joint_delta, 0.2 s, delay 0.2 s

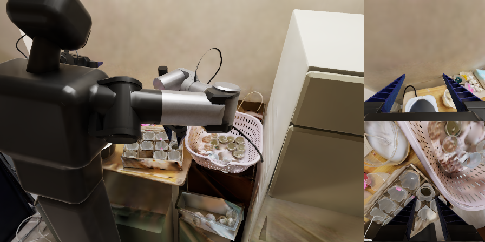R joints -49 -73 49 -120 -74 84 -2, 299 -258 75, 5 -4 -100, -50 -86 1, 51. L joints -22 11 11 -128 18 70 92, 535 212 269, 94 -17 -30, -17 -99 2, 103. Camera -495 -507 840, 76 21 -62, 26 -96 0

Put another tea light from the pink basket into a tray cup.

R446431434506389551428501 L500500500500500500500499
